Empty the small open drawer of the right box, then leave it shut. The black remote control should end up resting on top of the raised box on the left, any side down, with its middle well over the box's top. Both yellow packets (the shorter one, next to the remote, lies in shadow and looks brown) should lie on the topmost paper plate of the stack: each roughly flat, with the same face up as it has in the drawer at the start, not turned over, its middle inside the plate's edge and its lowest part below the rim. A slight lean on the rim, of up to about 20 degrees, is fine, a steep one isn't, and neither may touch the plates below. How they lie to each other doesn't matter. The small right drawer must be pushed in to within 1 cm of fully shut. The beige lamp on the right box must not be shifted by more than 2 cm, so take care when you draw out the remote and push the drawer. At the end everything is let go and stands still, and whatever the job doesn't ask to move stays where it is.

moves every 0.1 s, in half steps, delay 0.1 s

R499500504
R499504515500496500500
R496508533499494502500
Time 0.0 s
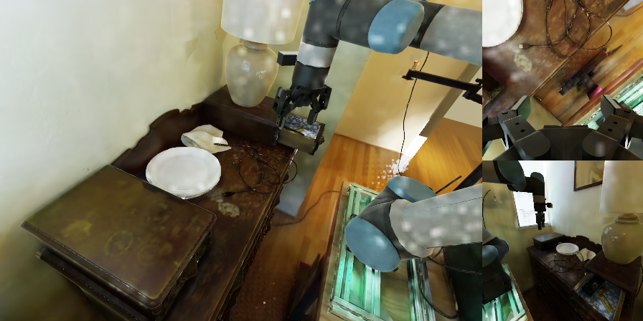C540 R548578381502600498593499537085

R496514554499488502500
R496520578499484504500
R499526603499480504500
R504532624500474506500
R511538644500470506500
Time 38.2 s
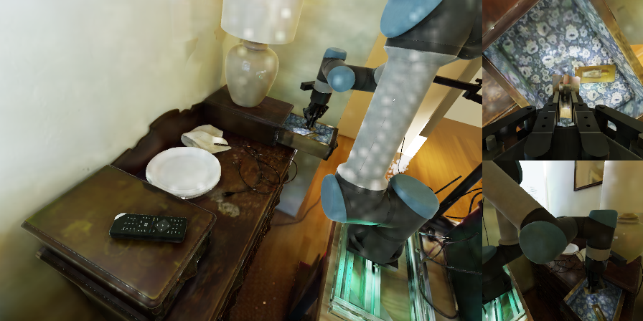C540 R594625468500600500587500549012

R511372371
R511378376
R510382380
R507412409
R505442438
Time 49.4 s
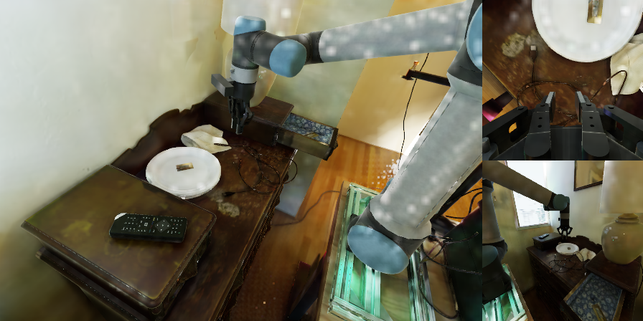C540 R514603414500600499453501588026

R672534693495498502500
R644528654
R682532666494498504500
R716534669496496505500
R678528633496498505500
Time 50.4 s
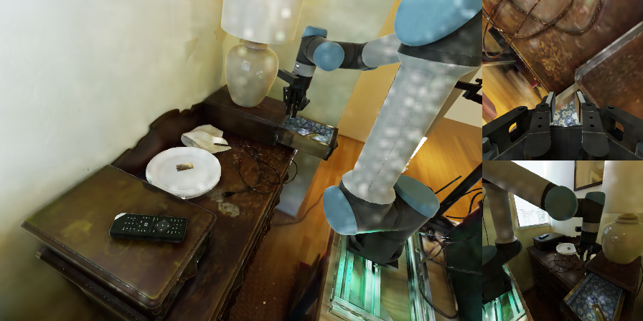C540 R568611460496600495451503587026

R735530564499498508500
R727530551502498507500
R697526535502498507500
R648520522
R596514511
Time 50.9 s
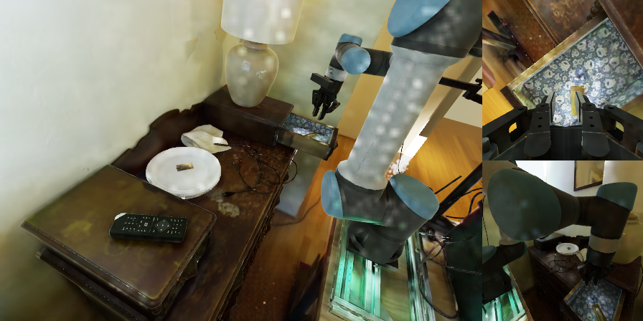C540 R601615470492600495450501587026

R555510506
R529506503
R512506502
R504504501
R502504501
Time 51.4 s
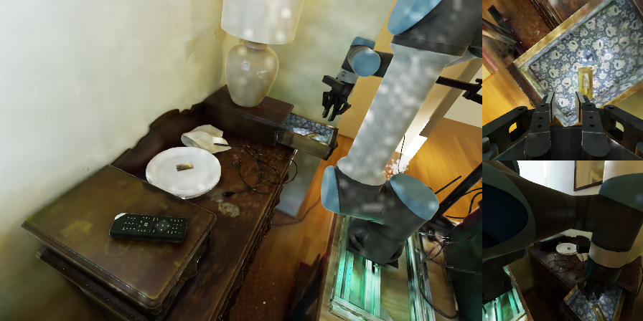C540 R610616471491599495450500586026

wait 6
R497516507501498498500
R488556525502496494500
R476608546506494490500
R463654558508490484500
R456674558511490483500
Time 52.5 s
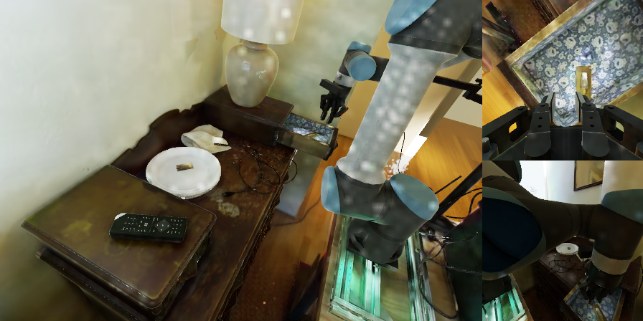C540 R609622473493600496449500586026

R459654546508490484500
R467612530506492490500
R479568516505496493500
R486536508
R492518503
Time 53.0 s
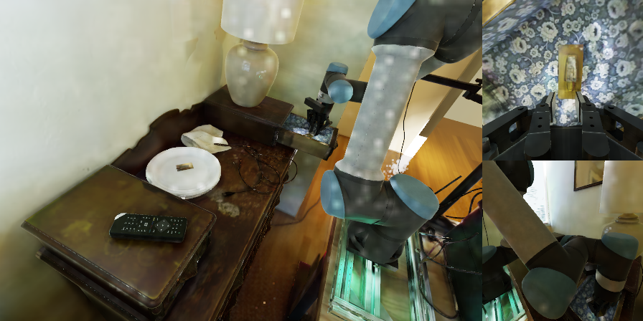C540 R605642480499600500445500584026

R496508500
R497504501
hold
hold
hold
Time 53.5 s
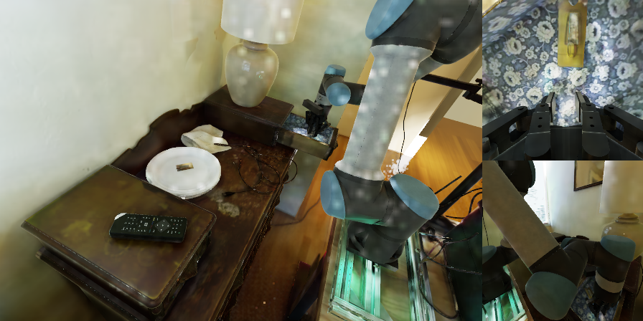C540 R604644480500600500445500583026

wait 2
R500486500
R498476499
R490474494500502500500
R479472492500504500500
R470478489
R463482486500506500500
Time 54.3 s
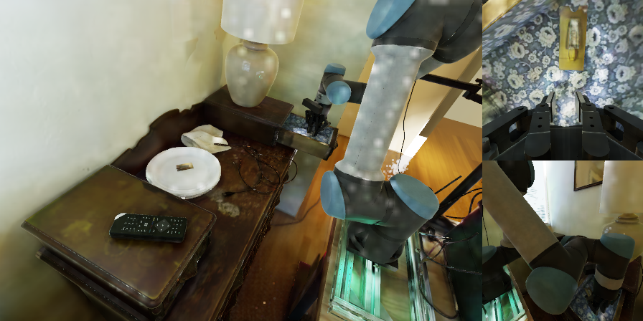C540 R603642479500600499445501584026

R470486489
R467490485
R466492483
R472494485
R470494484502504501500
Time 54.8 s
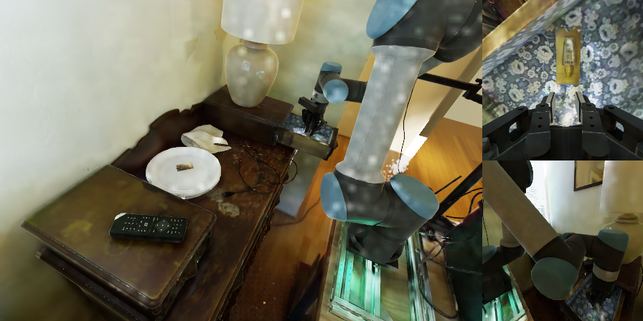C540 R598641477500600499447501585026

R470494484
R473494486
R471494487
R471494487
R471494487500502500500
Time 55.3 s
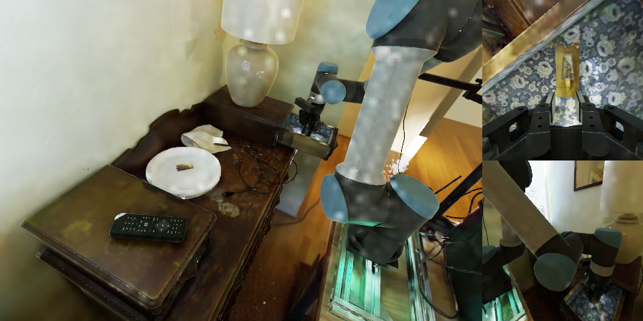C540 R593641475500600499448501586026

R476494489
R478494490
R480494490502504501500
R480494490
R482494491
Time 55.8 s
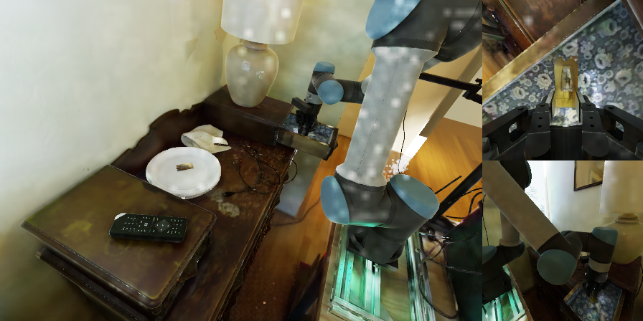C540 R590641473500600499449501586026

R482494491
R484496492
R485498494
R487500495
R489500496
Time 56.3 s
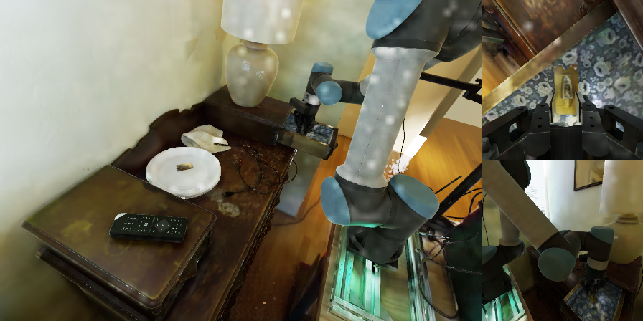C540 R587641472500600499450501587026

R489502496
R491502496
R493502497
R494502498
R496504499
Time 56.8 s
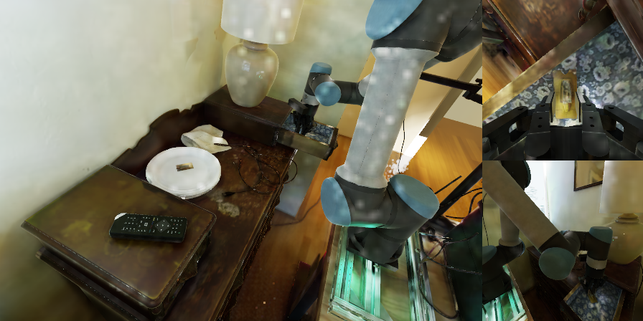C540 R586641471500600500450500587026

R496506499
R498508499
R498508499
R500508500
R500508500
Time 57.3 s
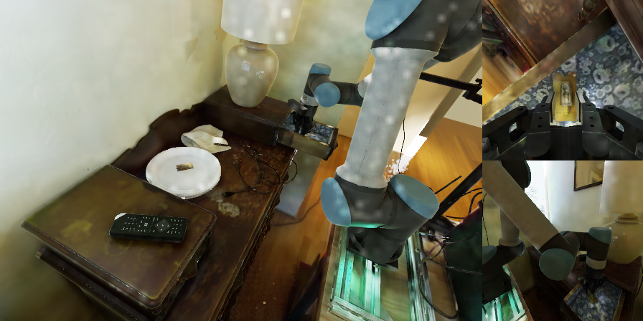C540 R585642471500600500450500587026

R500508500
R500508500
R500508500
R500506500
R500504500
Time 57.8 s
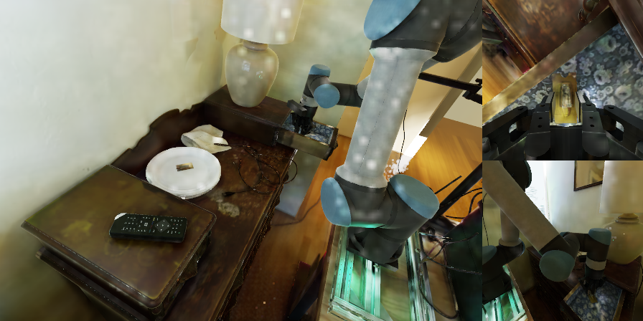C540 R585643471500600500450500587026

hold
hold
hold
R503500499498502499475
R502500501498502499475
R502500501500502500475
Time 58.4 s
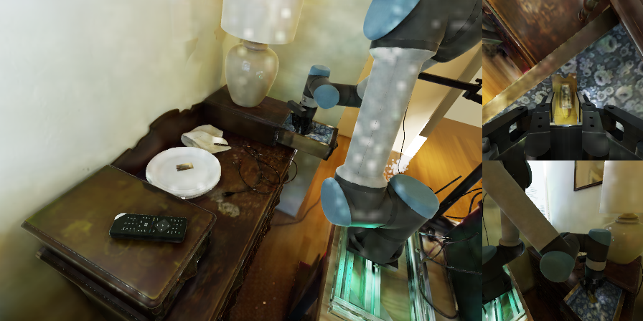C540 R585644471500600500450500587026

hold
R501498503500500500488
R501498503500500500490
R501498503500500500490
R501498503500500500490
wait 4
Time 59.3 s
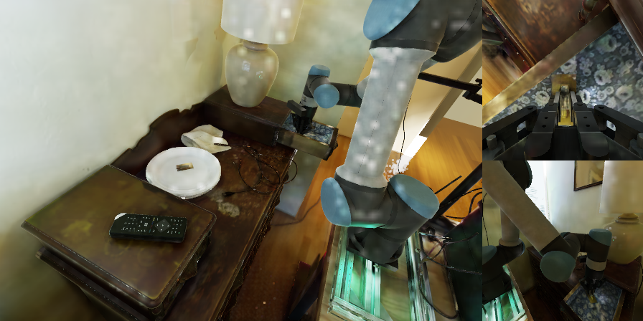C540 R585643471500600499451500587010

R504484501
R506466502
R513430501
R518398503
R522374483
R524358464
R526354439
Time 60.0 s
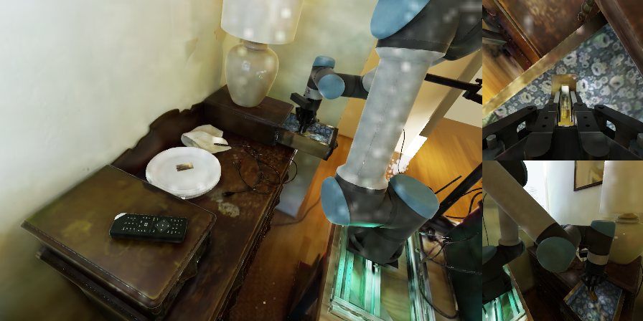C540 R587633471500600499451501587010

R524356421
R523362412
R521372405
R515406427
R512438447
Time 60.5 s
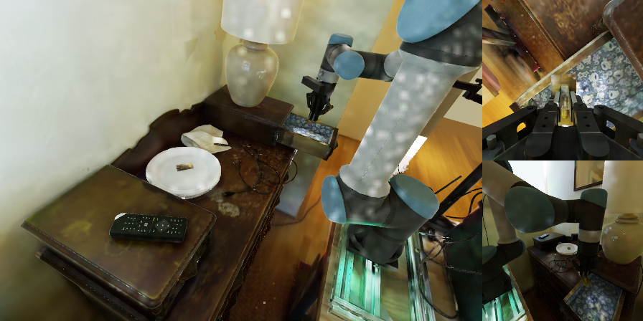C540 R591612460500600499451500587010

R506466468
R503484482
R502494490
R501498492
R500500494
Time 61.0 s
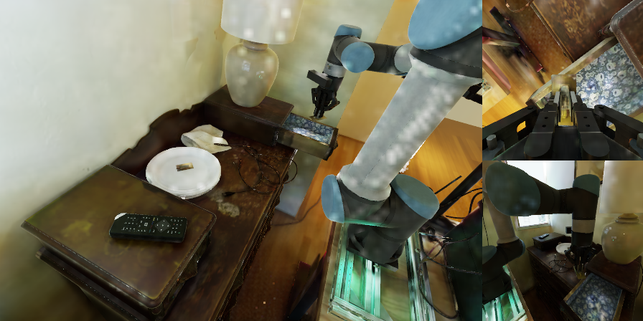C540 R592606456500600499451500587010

R500502496
hold
hold
hold
hold
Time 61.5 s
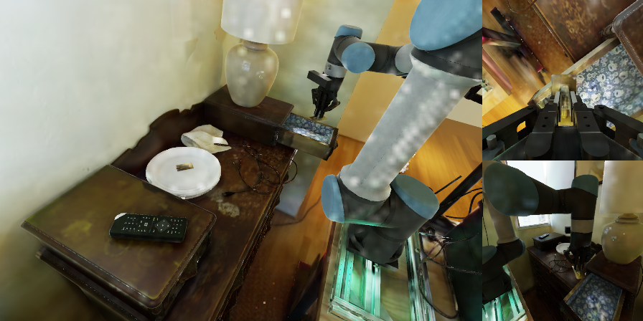C540 R592606455500600499451500587010

hold
R490500505
R459504506
R413510509
R357516509
R295524503
R240532486500502500490
R281526484
